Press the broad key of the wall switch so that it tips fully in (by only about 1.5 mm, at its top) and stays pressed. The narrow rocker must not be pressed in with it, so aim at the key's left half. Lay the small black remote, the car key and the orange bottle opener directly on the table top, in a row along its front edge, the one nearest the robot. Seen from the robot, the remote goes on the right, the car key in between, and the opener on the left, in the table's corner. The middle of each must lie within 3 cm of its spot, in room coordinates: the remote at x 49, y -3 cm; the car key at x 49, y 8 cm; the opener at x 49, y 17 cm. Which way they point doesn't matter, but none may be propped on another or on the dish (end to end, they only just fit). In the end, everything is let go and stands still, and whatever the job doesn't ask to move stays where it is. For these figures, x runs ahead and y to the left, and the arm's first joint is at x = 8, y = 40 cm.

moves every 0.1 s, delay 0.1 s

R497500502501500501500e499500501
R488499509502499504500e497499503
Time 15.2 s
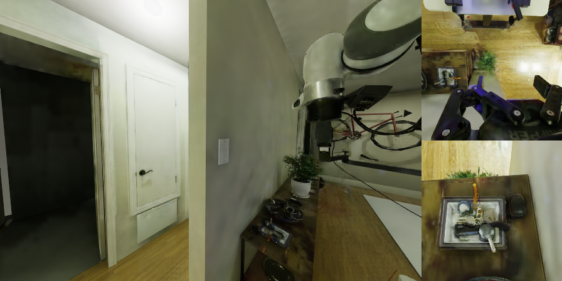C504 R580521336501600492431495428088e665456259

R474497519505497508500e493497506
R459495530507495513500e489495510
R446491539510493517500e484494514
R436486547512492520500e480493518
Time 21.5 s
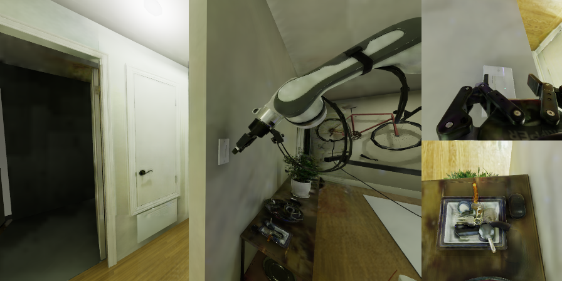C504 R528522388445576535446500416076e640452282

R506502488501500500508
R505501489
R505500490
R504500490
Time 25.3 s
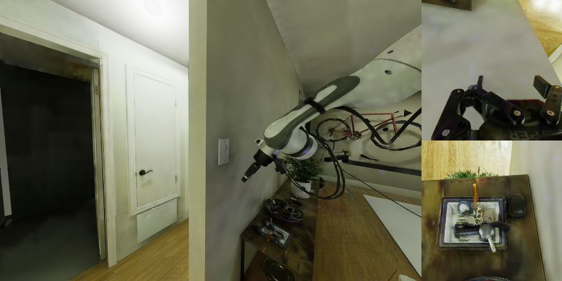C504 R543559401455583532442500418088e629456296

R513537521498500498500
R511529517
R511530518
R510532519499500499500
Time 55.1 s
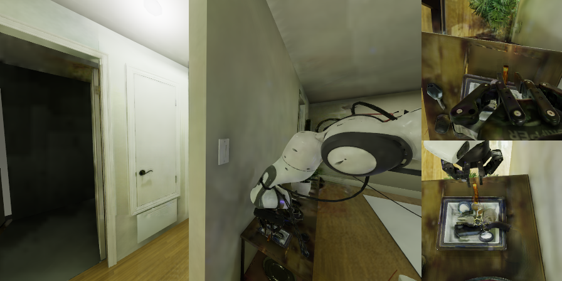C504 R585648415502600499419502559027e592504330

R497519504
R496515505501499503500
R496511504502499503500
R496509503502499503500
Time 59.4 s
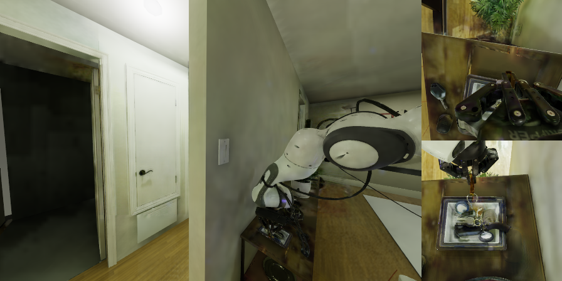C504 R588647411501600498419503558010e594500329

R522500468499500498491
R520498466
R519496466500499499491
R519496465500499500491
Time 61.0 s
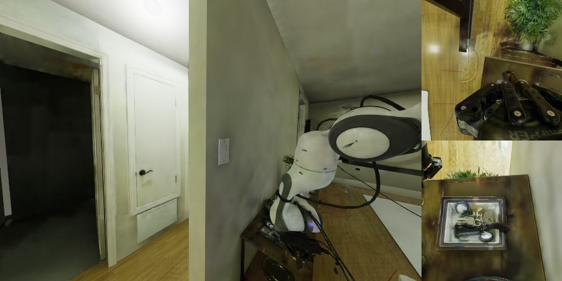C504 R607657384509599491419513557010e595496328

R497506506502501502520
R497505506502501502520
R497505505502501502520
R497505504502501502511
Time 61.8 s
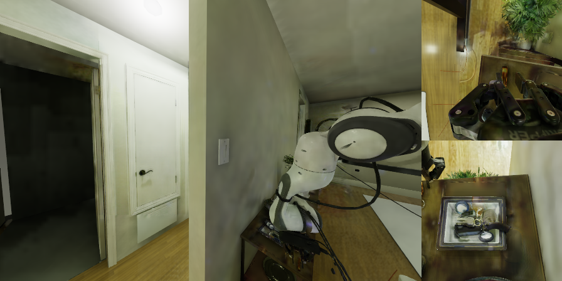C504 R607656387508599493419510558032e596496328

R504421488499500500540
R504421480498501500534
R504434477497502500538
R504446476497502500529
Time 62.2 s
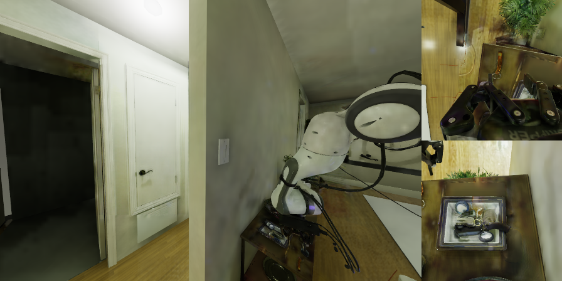C504 R607637390508600496418509556063e599484320

R504465477497502500521
R504479479497502499513
R504489482497502499500
R504493485497502498500
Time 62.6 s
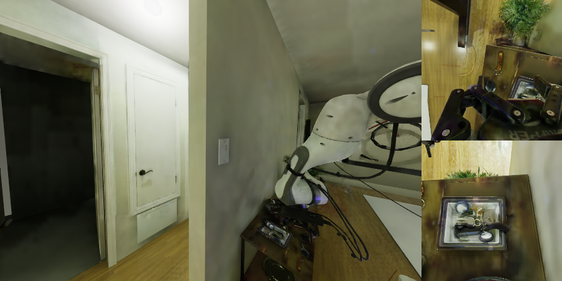C504 R607628387506600495418508557088e603476314

R503494487497502498500
R502493488497502498500
R501493490
R500494493
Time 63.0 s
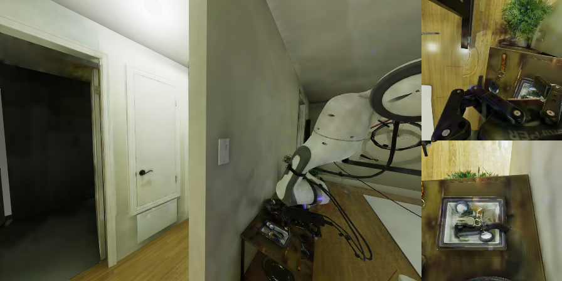C504 R608627385508599493419510557088e603475313

R500496496
R501498498
hold
hold
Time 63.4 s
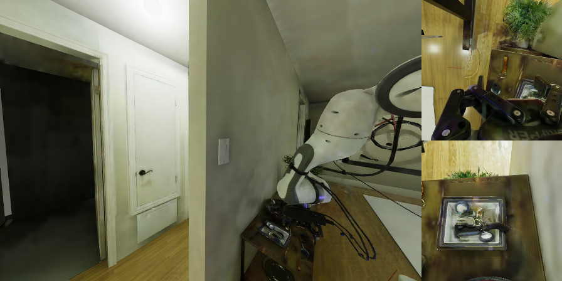C504 R608626383508599492419511558088e604473312

R500501502
R500501502
R500501502
R500501502
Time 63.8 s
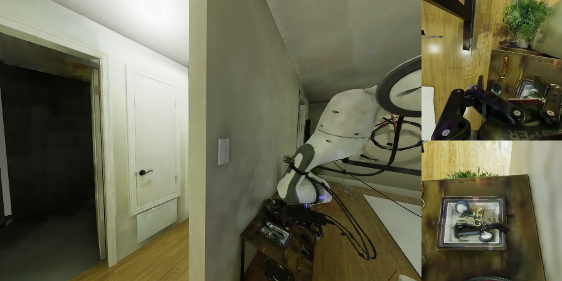C504 R608626383508599492419511558088e604473312

R500501502
R500501502
R500501502
R499501502
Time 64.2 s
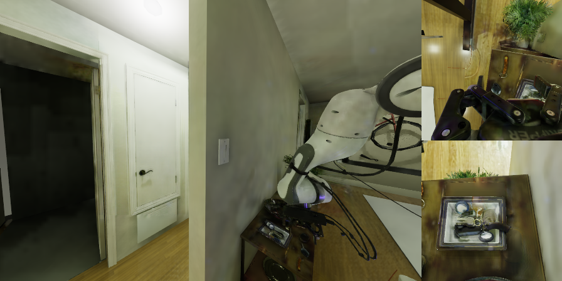C504 R608626383508599492419511558088e604473312

R500501502
R500501502
R500501502
R500501501
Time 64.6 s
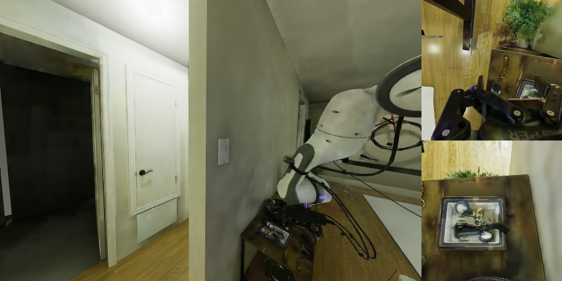C504 R608625384508599492419511558088e604473312

done
